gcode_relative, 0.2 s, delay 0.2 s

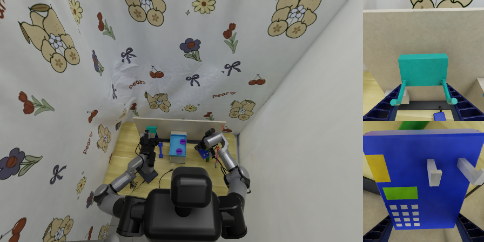R 510 -146 88, 21 15 -97, -54 84 2, 84. L 529 224 232, 94 -2 -34, -2 -100 0, 66. Camera -82 22 1413, 52 -1 -85, 2 -100 2

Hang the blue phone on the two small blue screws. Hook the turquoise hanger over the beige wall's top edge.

T1 G91 G1 X-0.4 Y-2.1 Z-1.0 A0.3 B-2.3 C4.6 S42.3
T2 G91 G1 X8.3 Y-7.6 Z19.2 A-0.1 B-4.9 C-0.5 S24.8
